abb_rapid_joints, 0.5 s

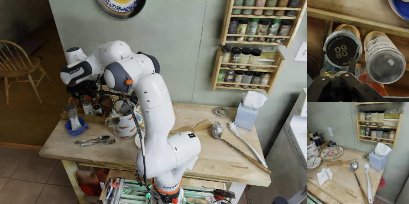R joints 37 31 15 -93 -10 123 42, 444 519 132, -1 -1 -100, -21 98 -1, 70. Camera -499 -13 979, 76 11 -64, 14 -99 0
MoveAbsJ [36.9,30.7,15.1,-92.9,-9.7,122.6,42.0], vmax, fine, tool0;
g_MoveTo 70.4;

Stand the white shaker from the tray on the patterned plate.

MoveAbsJ [37.3,33.7,14.5,-92.8,-10.7,126.3,42.8], vmax, fine, tool0;
g_MoveTo 30.1;
